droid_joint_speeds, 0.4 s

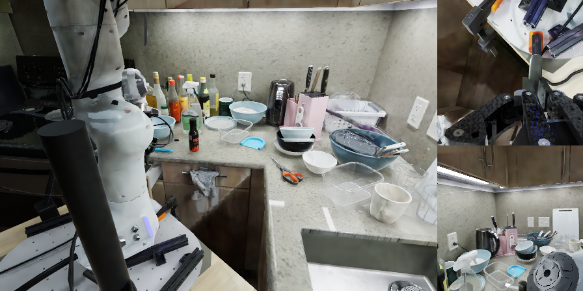R joints -1 -3 56 -156 -3 125 13, 164 204 65, -23 -45 -86, -73 67 -15, 12. Camera -192 -524 544, 64 61 -47, 69 -72 0

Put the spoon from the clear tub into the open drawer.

[0.06, 0.49, -0.08, 0.13, -0.04, 0.19, 0.04, 1.00]
